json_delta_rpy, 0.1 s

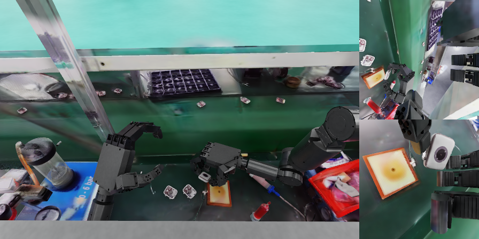R 342 -99 96, -33 24 -91, -84 -52 17, 29, tips -58 -68 135, -70 -116 136, -34 -106 114, -6 -90 64. L 317 77 321, 29 -77 -57, 94 13 30, 74, tips -58 70 137, -72 151 129, -50 177 130, -11 105 32. Base. Camera 59 2 755, 66 1 -75, 0 -100 0

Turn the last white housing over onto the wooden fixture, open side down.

{"right": {"position": {"x": -3.3, "y": -11.2, "z": -8.0}, "rotation": {"roll": -2.7, "pitch": -8.4, "yaw": 9.1}, "grip": 0.22}, "left": {"grip": 0.59}}
